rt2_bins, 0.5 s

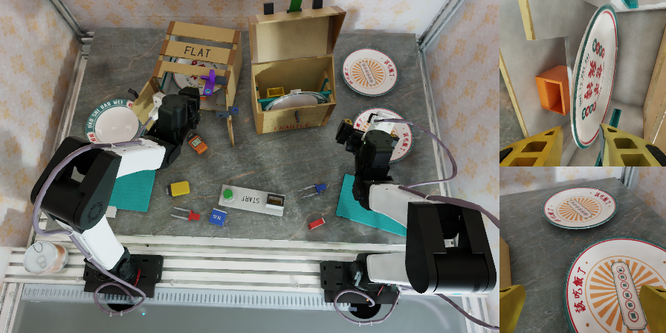R 385 -331 79, 87 -22 -45, -27 -96 -5, 94. L 472 150 77, 89 -14 -44, 43 -6 90, 30. Camera 10 -29 844, 32 2 -95, 3 -100 -1

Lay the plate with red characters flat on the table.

0 128 128 128 128 128 128 0 128 127 128 129 129 128 179
